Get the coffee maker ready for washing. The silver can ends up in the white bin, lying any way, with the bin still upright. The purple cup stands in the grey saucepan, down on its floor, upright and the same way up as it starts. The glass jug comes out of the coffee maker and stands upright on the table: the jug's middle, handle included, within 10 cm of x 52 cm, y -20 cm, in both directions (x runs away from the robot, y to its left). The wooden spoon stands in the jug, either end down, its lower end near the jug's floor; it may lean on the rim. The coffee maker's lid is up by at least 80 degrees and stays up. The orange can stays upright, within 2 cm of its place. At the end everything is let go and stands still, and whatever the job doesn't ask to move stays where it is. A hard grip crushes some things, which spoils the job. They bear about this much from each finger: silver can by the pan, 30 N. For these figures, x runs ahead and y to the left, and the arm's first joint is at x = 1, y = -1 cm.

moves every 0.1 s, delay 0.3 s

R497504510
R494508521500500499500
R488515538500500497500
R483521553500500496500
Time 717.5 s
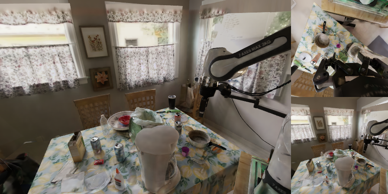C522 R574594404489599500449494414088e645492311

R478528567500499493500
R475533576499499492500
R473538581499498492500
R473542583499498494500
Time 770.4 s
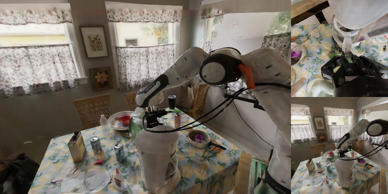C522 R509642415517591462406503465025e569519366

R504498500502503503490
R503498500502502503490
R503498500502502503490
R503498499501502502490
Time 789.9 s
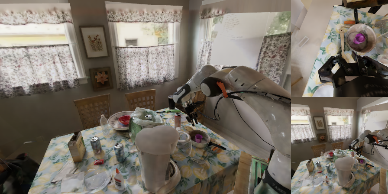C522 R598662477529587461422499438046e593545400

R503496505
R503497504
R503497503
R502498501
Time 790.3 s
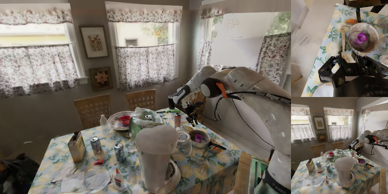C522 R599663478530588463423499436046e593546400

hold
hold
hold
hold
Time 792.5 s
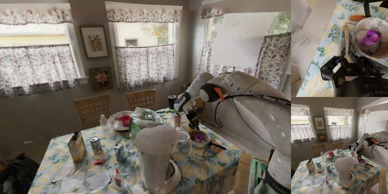C522 R603677475535586463425502434030e592552402

R496503498501502503500
R496503498501502503500
R496503498501502503500
R496503498501502503500
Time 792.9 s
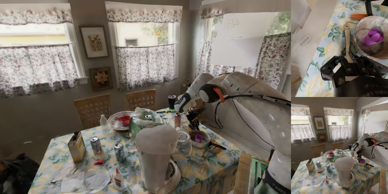C522 R604678475535586463425502434030e592553402

R496502498501502503500
R497500498
R497498498
R498498498
R498498498
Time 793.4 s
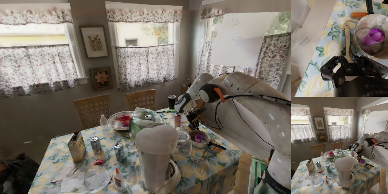C522 R603679476533587464425501434030e592553402

R499498498
R500498499
R501498500
hold
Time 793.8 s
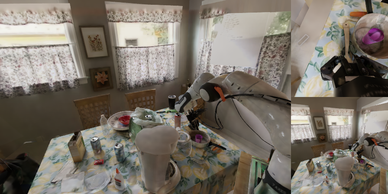C522 R603679475531588464424500435030e593552402

hold
hold
hold
hold
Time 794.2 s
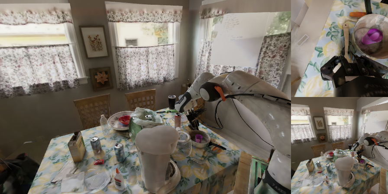C522 R603679475531588464424500435030e593551402

R501501501500500499470
R501501501500499499470
R501501501499499499473
R501501501499499499483
R501501501499499499492
R501501501
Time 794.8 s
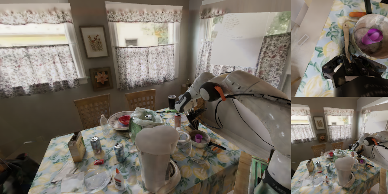C522 R603679475531588464424500435013e593551402

R508491508
R515481514
R519463520503495503500
R520449522505491508500
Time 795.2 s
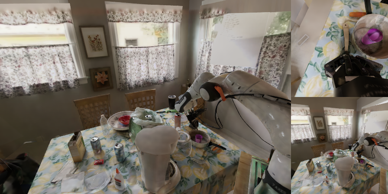C522 R603679475531588464424500435000e593551402

R512429517506485514500
R504415509507482519500
R490408494507480521500
R478408481508479523500
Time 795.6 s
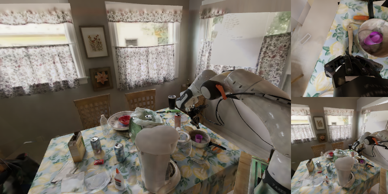C522 R607668482529590469427500431000e596544400

R462417465509478524500
R452425454510478524500
R443437443511478525500
R440444438511479525500
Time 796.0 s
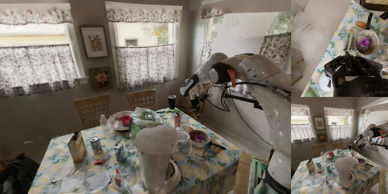C522 R606645485519596479440494420000e601526393

R439452434511480525500
R440456434512481525500
R440459434512481525500
R441461435512482525500
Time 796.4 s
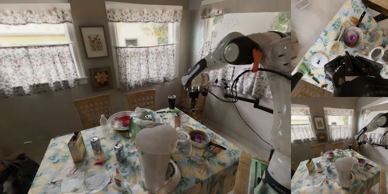C522 R588626474499599490459490409000e606505377

R442463436511483525500
R442465438511484525500
R444469440510484524500
R445472443510485524500
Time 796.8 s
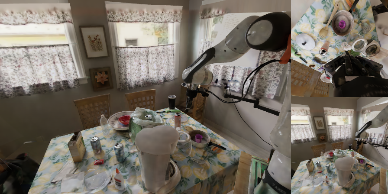C522 R568615456475597496478490403000e611494359

R452478450509487521500
R459483456508489519500
R472492468507491515500
R481499477506493512500
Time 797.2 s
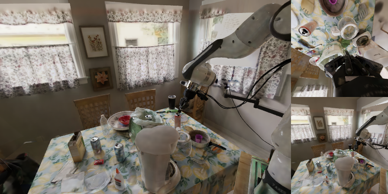C522 R549607439452588496495493400000e614489346

R491501488505496508500
R497500495504498505500
R499498500504499503500
R500496502504499502500
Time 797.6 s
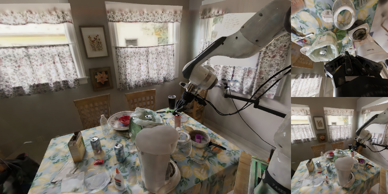C522 R539605428440580493505496400000e615488341

R500496503504499501500
R500496503503500501500
R500496503
R500497501
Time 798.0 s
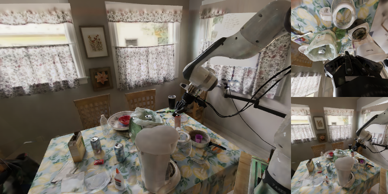C522 R539606427438578493507496400000e615488341

hold
hold
hold
hold
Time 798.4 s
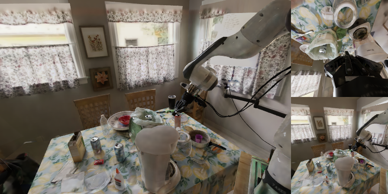C522 R539605428437578495507499400000e615488340

hold
hold
R509506510498502496534
R517512519496505491534
R531521534493509484530
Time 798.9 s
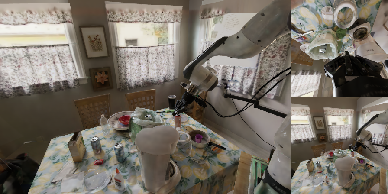C522 R539605427438578495507499400000e615488340

R539529546490513479522
R546535558487517475513
R550540564486519473500
R552545567485520472500
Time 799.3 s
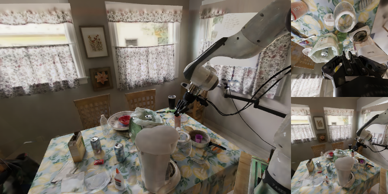C522 R544607431444583496502497400025e615488342

R553547566485521472500
R554549565485522472500
R555551564485522471500
R555555561486523470500
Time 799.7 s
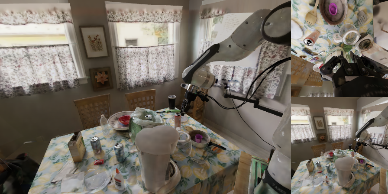C522 R559615446465594496482489402034e611492353

R555558559487523469500
R554564554488522468500
R553569550489521467500
R549570544490520468500
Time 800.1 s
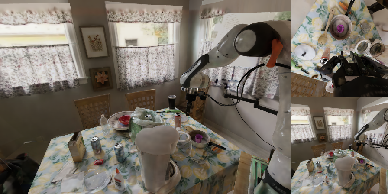C522 R575627462488599489459485410034e605501370

R546570539490519468500
R539563530490516472500
R533556524491514474500
R526544517492511479500
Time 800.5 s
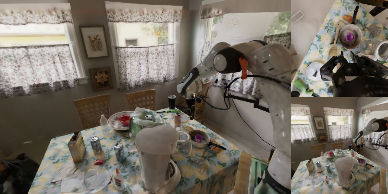C522 R589644473511597479439490422034e597517386

R520534512493509483500
R515521509495506487500
R513512507497505490500
R513506505498504493500
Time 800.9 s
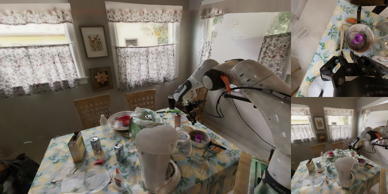C522 R596659477525591468428496431034e592536396

R513504503498503494500
R513503501498503494500
R513504500498503494500
R510506501499502495500
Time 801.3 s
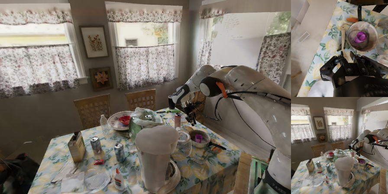C522 R596662479529589466426498432034e591544399

R506506501499501497500
R502504501
hold
R498498500
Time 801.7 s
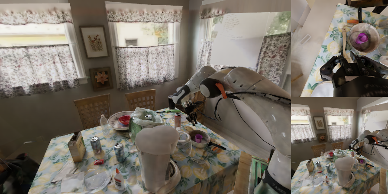C522 R599663479532588464425500434034e592546400

R498497499
R498498499
R499498498
R499499497
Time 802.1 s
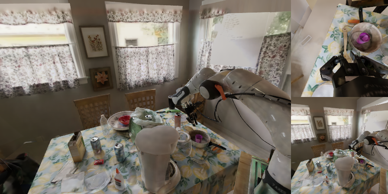C522 R600664480533587464425501434034e592548401

R500498498
R500498498
R500498498
R500498498
R500498498
R500498498
R500499497
R501500497
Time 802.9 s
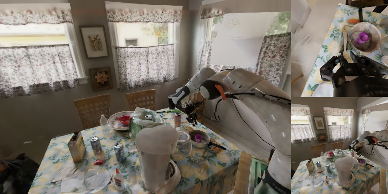C522 R599663480533587464425501434034e592548401

R501500498
hold
hold
hold
